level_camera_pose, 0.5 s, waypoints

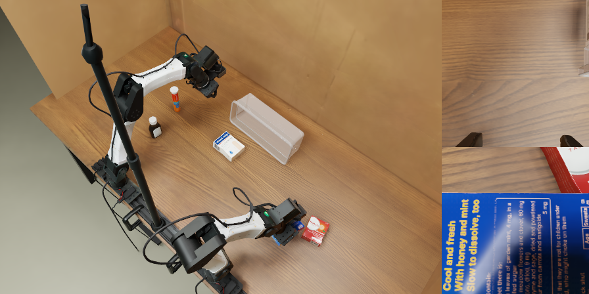R 216 1229 449, 40 87 28, 59 -1 -81, 69. L -44 1132 975, 29 91 28, 70 0 -71, 39. Camera 1302, 0 85 53, 100 0 0
R554807362540587528559499419069 L489783494529591528570500429039

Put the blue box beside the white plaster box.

R542806397506588547599501487064 L489783494529591528570500429040
